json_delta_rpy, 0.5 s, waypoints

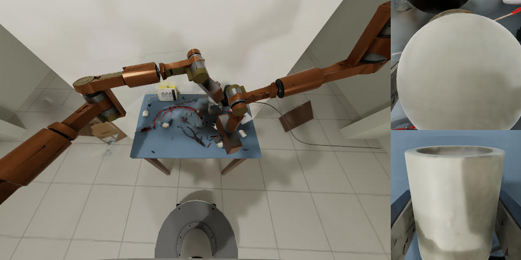R 539 -134 46, 1 0 -100, 97 26 1, 35. L 763 -90 141, 24 -35 -91, -82 -57 1, 57. Base. Head 0 62. Camera 299 2 640, 47 1 -88, 0 -100 0

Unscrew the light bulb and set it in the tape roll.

{"right": {"position": {"x": -0.2, "y": -1.0, "z": -6.3}, "rotation": {"roll": 0.4, "pitch": 0.6, "yaw": -0.3}, "grip": 0.00}, "left": {"position": {"x": -0.3, "y": 0.3, "z": -26.2}, "rotation": {"roll": 0.1, "pitch": -0.1, "yaw": 0.2}, "grip": 0.62}, "head": {"pan": 0.0, "tilt": -0.2}}
